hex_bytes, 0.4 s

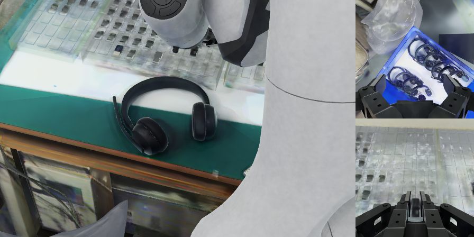R 32 784 873, 16 79 59, 97 -1 -25, 13. L -461 562 319, -1 100 2, 50 2 -87, 85. Camera 874, 0 76 65, 100 0 0

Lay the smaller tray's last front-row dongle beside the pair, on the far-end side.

7FA5AA7FB8067FF7FEFE8800800800800800800004
